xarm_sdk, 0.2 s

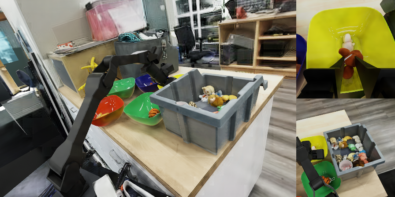R 590 -89 68, 44 -31 -84, -56 -83 2, 22. Camera -89 -425 433, 71 53 -46, 48 -85 -23
arm.set_servo_cartesian([589.7, -89.0, 68.1, 178.6, -32.4, -33.0])
arm.set_gripper_position(218)

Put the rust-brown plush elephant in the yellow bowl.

arm.set_servo_cartesian([591.5, -90.2, 59.7, 178.1, -32.5, -32.8])
arm.set_gripper_position(166)
